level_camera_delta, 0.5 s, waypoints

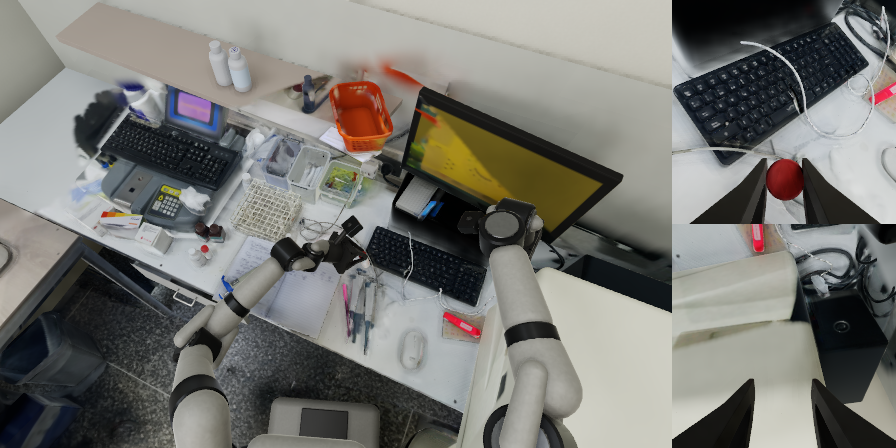R 372 722 314, 32 94 -13, 53 -6 85, 36. L 81 973 436, 79 58 19, 42 -29 -86, 22. Camera 1128, 1 88 48, 100 -1 0

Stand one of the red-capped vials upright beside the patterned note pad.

R500500500500500500501 L696509351514560504478
